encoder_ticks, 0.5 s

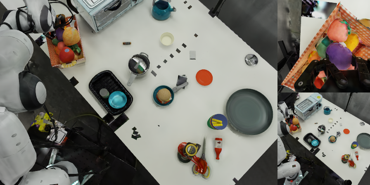R joints 37 48 -4 -79 2 127 130, 602 418 96, 0 -1 -100, 100 -9 0, 52. Camera 306 -243 1179, 20 11 -97, 49 -87 0
2474,2592,2006,1151,2073,3490,3527,52

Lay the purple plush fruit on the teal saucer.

2475,2517,2004,1158,2069,3406,3523,13
